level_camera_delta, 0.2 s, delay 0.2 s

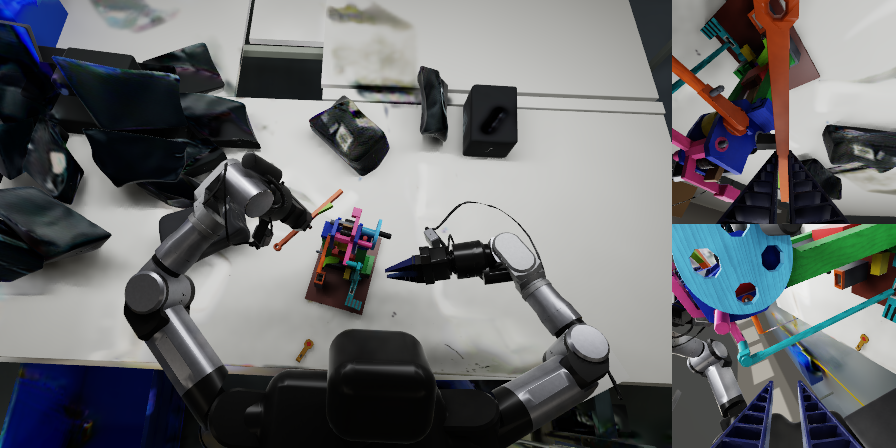R 156 1033 287, -96 29 -2, 28 91 -31, 24. L -53 988 419, 39 91 12, -65 19 74, 11. Camera 1298, 2 93 38, 100 -2 0

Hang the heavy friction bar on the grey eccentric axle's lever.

R497435510506498505501 L548438427498512494489
